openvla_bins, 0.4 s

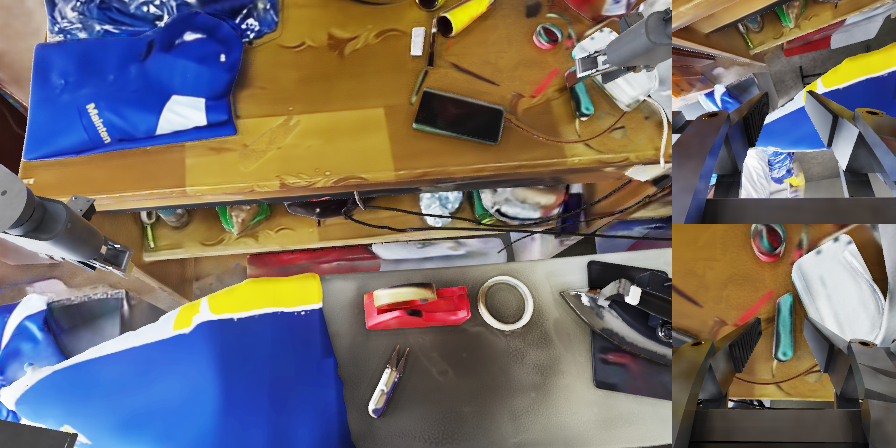R 415 -239 766, -4 1 100, 99 -10 5, 50. L -310 57 639, -1 34 94, 98 19 -6, 41. Camera 685, 1 -34 -94

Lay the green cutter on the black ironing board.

128 133 146 128 128 128 165 128 128 128 128 128 128 142
